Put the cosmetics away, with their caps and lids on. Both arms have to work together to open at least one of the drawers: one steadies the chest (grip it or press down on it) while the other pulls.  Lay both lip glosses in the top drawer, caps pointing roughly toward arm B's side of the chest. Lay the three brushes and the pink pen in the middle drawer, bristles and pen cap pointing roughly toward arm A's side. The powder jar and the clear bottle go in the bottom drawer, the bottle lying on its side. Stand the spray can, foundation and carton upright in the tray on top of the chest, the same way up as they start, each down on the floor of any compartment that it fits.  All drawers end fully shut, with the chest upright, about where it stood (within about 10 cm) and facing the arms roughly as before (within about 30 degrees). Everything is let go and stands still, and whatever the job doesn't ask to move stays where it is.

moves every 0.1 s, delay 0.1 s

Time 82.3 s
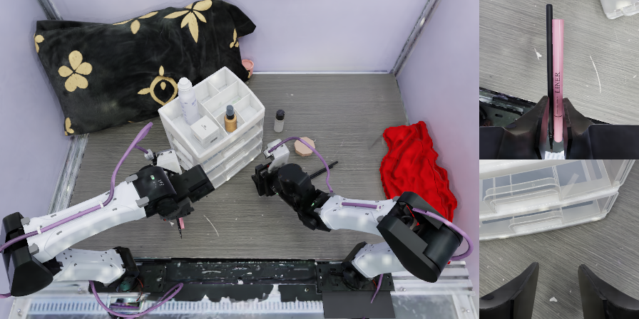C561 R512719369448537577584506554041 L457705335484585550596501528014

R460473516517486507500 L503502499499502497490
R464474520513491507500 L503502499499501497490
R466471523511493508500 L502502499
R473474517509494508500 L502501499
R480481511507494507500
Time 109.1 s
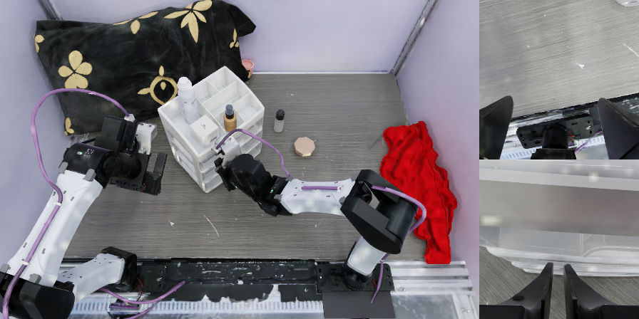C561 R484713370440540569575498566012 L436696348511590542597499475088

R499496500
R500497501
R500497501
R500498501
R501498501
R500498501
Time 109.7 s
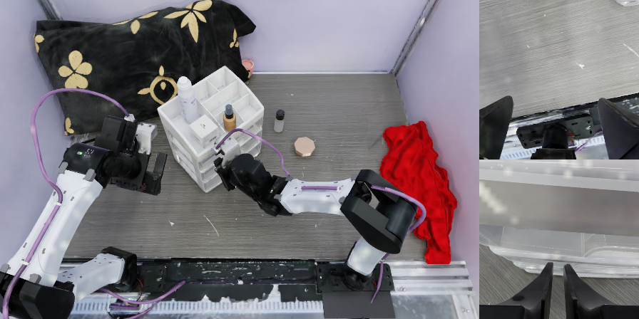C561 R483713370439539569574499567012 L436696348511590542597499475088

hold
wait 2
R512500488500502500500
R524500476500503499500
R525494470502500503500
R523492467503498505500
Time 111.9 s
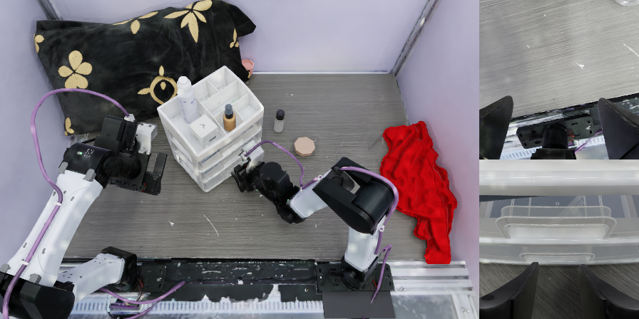C561 R497728378439530573577501564041 L436696348511590542597499475088

R504518494496499494500
R504518494496499494500
R504518494496499494500
R504516494496499494500
R503514494496499495500
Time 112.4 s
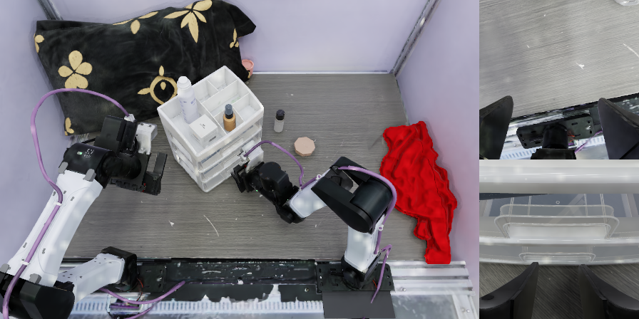C561 R497729378439531573577500564041 L436696348511590542597499475088

R503511495497499496500
R502508496497499497500
R501505497
R500503498
hold
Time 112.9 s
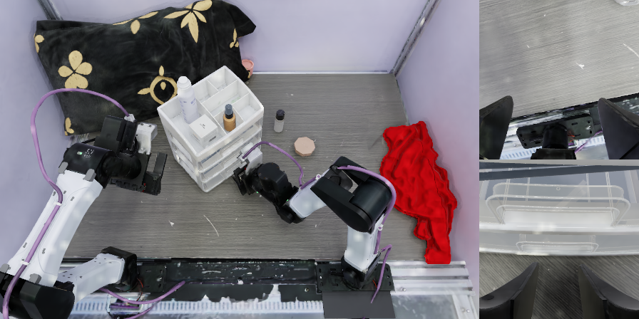C561 R498732377440536571576499565041 L436696348511590542597499475088

R499498500
R499497501
R499497501
R500497501
R499497500
R499497500
R499497500
R500497501
R497497505
R494497508
R491497510
R491500510
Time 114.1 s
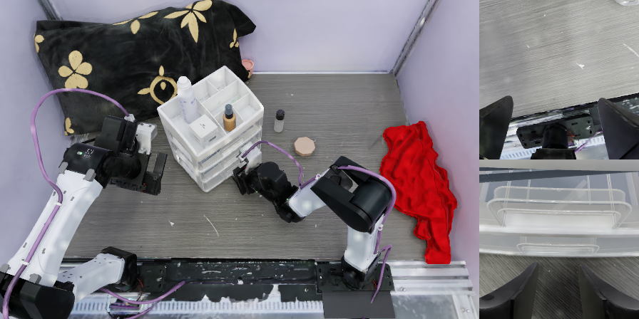C561 R497731378439535571576499565041 L436696348511590542597499475088

R496506506
R499509502
R501508500
R501507501
R501506501
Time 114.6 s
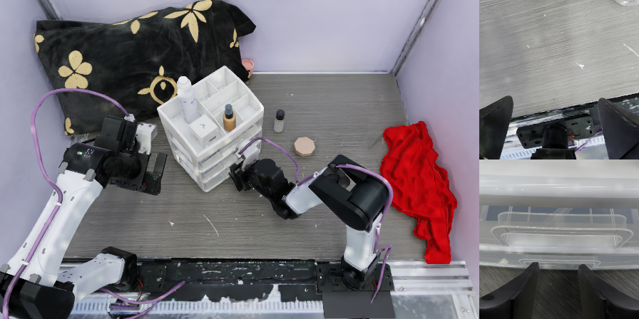C561 R495730379439534571576499565041 L436696348511590542597499475088

R501506501
R499505504
R496503507
R494501509
R494500509
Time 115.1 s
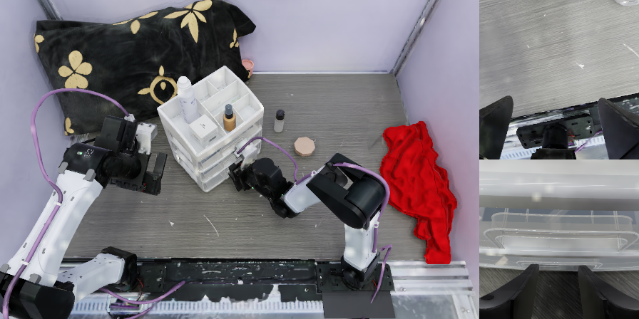C561 R494732380439536571576499565041 L436696348511590542597499475088

R495499506
R497496505
R497494504502500502537
R498493504503500503537
R498493504503500503527
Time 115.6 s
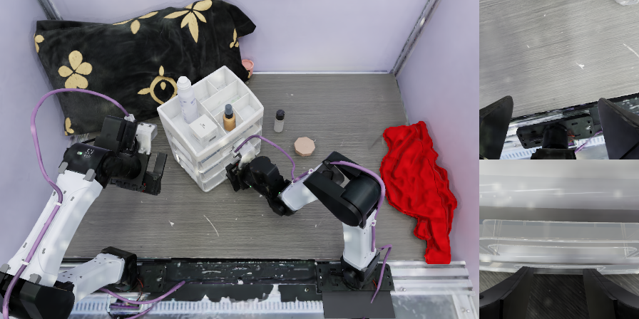C561 R493734381440538570576499565059 L436696348511590542597499475088

R497493504503500503512
R497493504503500503512
R497493504503500503511
R498493503502500502511
R498493503502500502511
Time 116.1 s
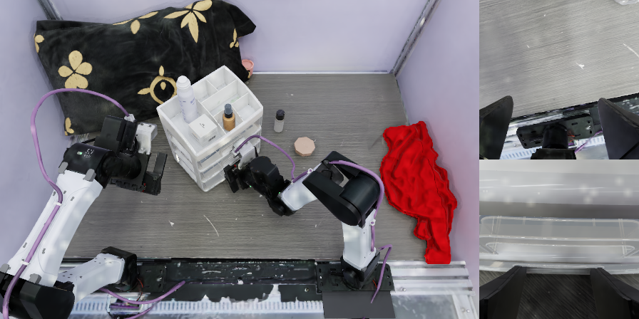C561 R493734381440537571576499565066 L436696348511590542597499475088

R498493502502500502511
R498493502502500502511
R499494502502500502511
R498494502502500502511
R498494502502500502511
R498494502501500502511
R499494502501500502511
R499494502501500502511
R498494502501500502511
R499494502502501501511
R499494502502501501511
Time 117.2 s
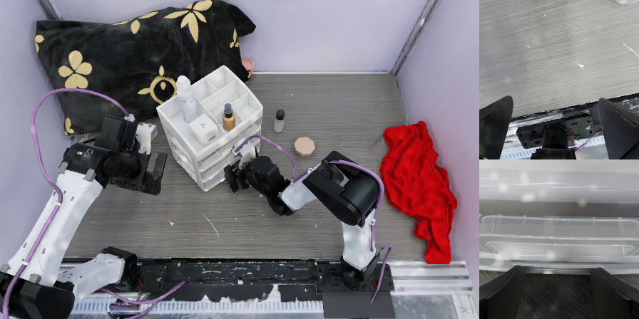C561 R493734382439537570575499566067 L436696348511590542597499475088

R499495502501501501511
R506490491503501502511
R513487481504501503511
R522488471503501503511
R528489467503502503511
R528491467502502503510
R528496466501502502507
R534519459495501495500
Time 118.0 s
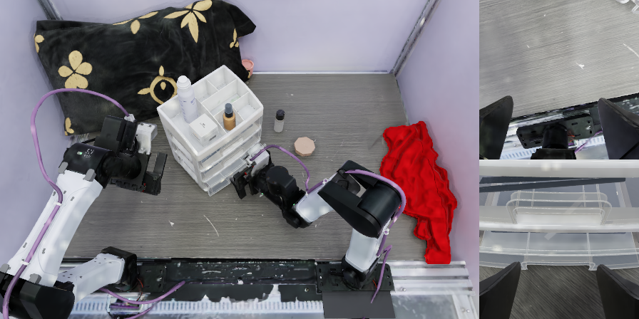C561 R500724375437525573576500565078 L436696348511590542597499475088

R538535454491501491500
R539541453489500489500
R539541454489500488500
R532540463489501488500
R527540471489501488500
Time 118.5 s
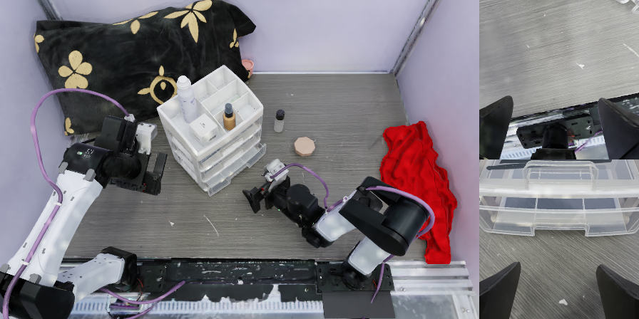C561 R510723363436521574575501566078 L436696348511590542597499475088

R520540479488501487500
R519541482488501487500
R517540483488501487500
R517543483488501486500
R517544483487501486500
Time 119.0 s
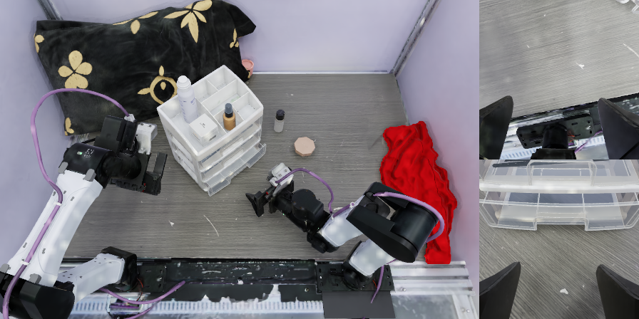C561 R512722361435519574575501566078 L436696348511590542597499475088

R517544483487501486500
R516542484488501487500
R513537487489500488500
R510530490491500490500
R507522493493500492500
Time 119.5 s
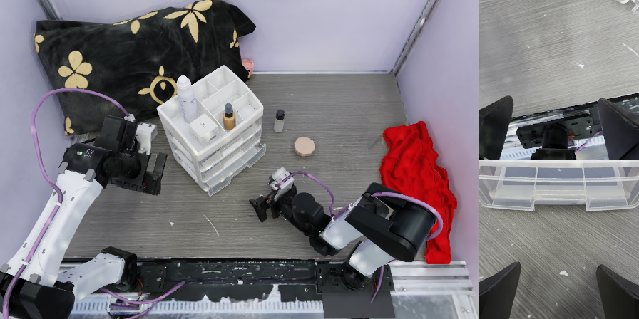C561 R514728358437527573576501565078 L436696348511590542597499475088

R506516495495500494500
R504511496497500495500
R503507498498500497500
R501503499
hold
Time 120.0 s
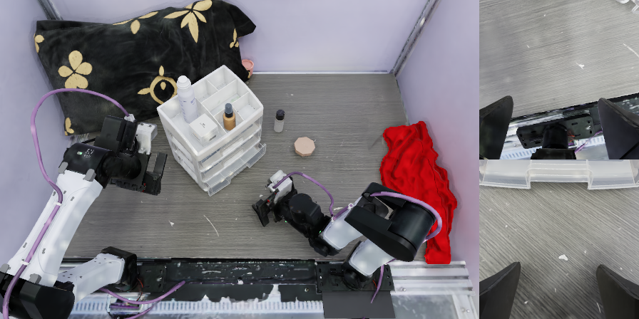C561 R516733356440535571576499565078 L436696348511590542597499475088

R499498501
R499497501
R499497501
R499498501
R499498501
R499498501
R499498501
R499498501
R491500511500499500463
R482502522499499499463
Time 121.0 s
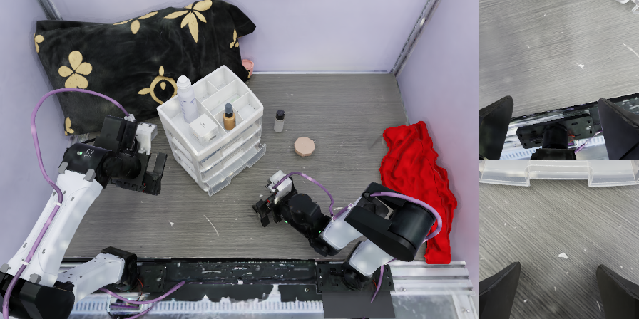C561 R516734356440536571576499565074 L436696348511590542597499475088

R473500533499499499473
R467494539
R472494534
R478498527
R483498520500498499500
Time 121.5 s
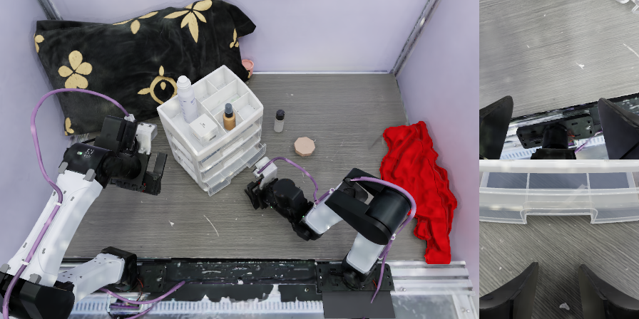C561 R506733367440536572577500564042 L436696348511590542597499475088

R485494517501498500500
R489494512
R493494509
R496498506
R498500504
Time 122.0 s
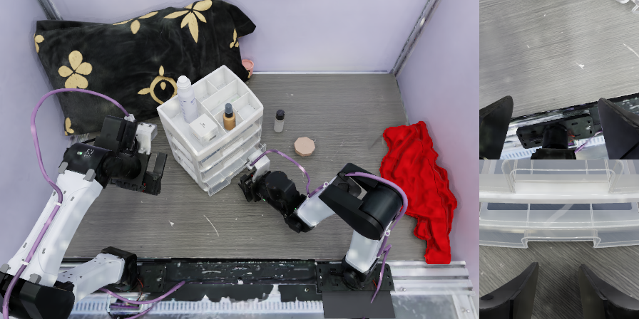C561 R502731371440535572577500564042 L436696348511590542597499475088

R497499504
R497499504
R498499504
R499500503
hold
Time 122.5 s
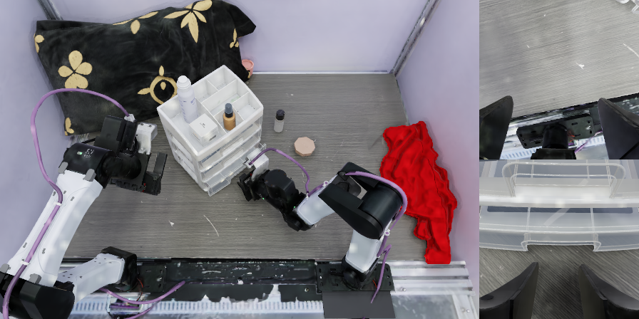C561 R502731372439535571576499565042 L436696348511590542597499475088

hold
hold
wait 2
R498499503
R496499507
R495499508
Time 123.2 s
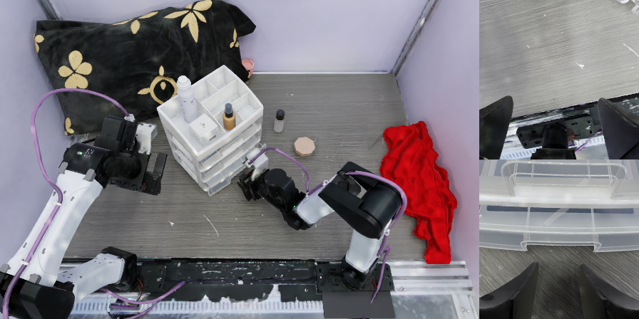C561 R501731372439535571576499566042 L436696348511590542597499475088

R495500508
R498500504
R499501502
hold
hold
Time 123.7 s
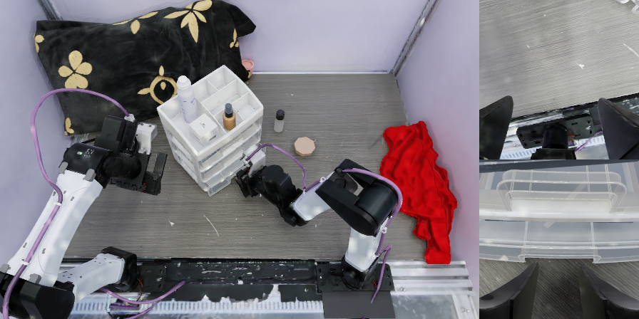C561 R499731375439535571576499565042 L436696348511590542597499475088

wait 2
R498500503
R495500506
R493500508
R493500508
R496500505
R498499503
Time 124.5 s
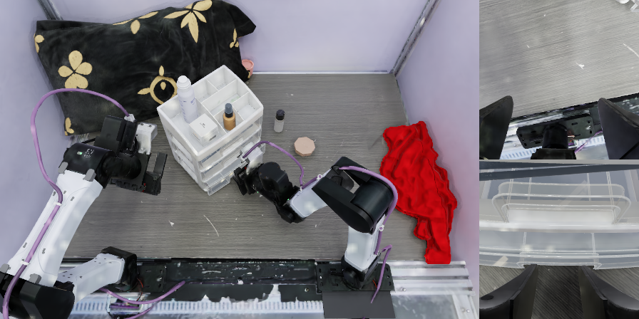C561 R498732377439536571576499565042 L436696348511590542597499475088

R499499501500500501537
R499499501500500501537
R499499501500500501527
R499498501500500501509
R499498500500500501509
